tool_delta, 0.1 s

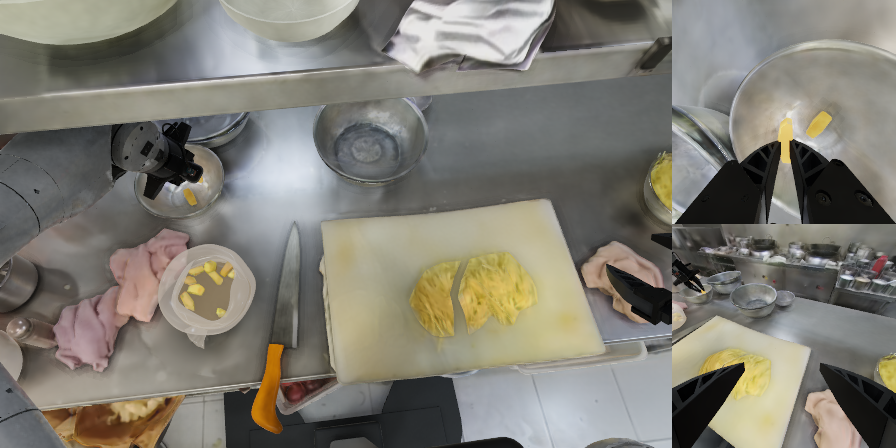R 420 546 199, -40 58 71, 87 -1 50, 89. L -301 719 449, 5 94 34, -43 33 -84, 16. Camera 773, 0 91 42, 100 0 0

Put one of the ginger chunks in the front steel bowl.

L501502512500500500513
